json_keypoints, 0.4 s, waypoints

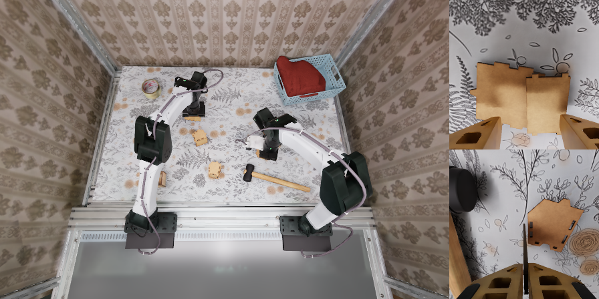R 280 -155 65, -5 -2 -100, 97 -23 -4, 2. L 482 166 26, 13 9 -99, 6 -99 -8, 44. Camera 23 21 850, 33 0 -94, 2 -100 1
{"right": {"points": [285.6, -152.3, 185.1, 269.0, -152.2, 65.7, 290.5, -157.3, 64.8]}, "left": {"points": [466.5, 155.1, 144.4, 484.0, 133.6, 23.3, 479.9, 197.6, 28.4]}}

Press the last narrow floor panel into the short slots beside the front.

{"right": {"points": [289.4, -150.8, 187.1, 277.9, -148.3, 67.3, 297.4, -152.8, 67.0]}, "left": {"points": [463.5, 148.6, 132.7, 479.7, 127.8, 11.1, 476.3, 192.6, 17.1]}}
